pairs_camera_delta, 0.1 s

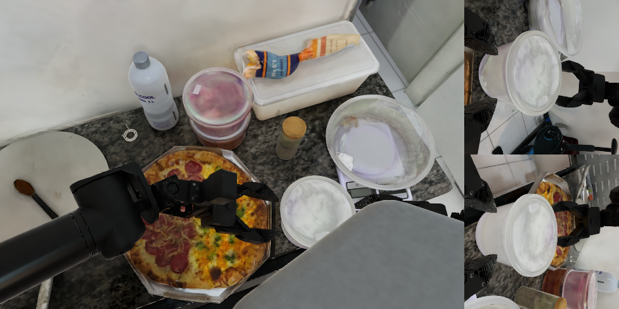R 254 142 672, -87 3 48, 19 -90 40, 61. L 93 130 677, 87 23 44, -3 91 -41, 62. Camera 754, 0 -41 -91

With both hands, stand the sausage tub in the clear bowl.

R: position x=+8 y=+1 z=-1 rotation rx=-0.2 ry=+0.3 rz=+0.1 grip=-1 | L: position x=-7 y=-2 z=-2 rotation rx=+0.1 ry=-0.2 rz=-0.1 grip=-1
